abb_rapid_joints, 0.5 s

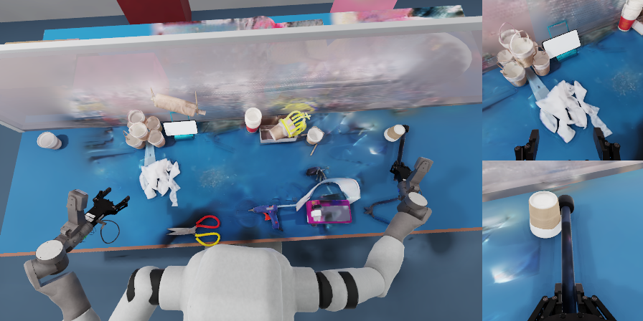R joints -4 46 26 -60 28 21 21, 441 -711 37, 79 -27 -55, -32 -95 0, 17. L joints 64 31 -80 -128 -40 39 -61, 259 446 254, 74 -30 -60, -38 -92 -1, 70. Camera 137 -17 1119, 28 2 -96, 1 -100 -2
T_ROB_R: MoveAbsJ [-4.1,45.6,26.0,-60.2,28.3,20.7,21.5], vmax, fine, tool0;
T_ROB_R: g_MoveTo 17.3;
T_ROB_L: MoveAbsJ [63.8,31.0,-80.1,-127.8,-40.0,39.1,-60.8], vmax, fine, tool0;
T_ROB_L: g_MoveTo 70.2;

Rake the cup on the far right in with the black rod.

T_ROB_R: MoveAbsJ [-10.9,47.3,27.8,-62.2,28.9,17.1,29.4], vmax, fine, tool0;
T_ROB_R: g_MoveTo 0.0;
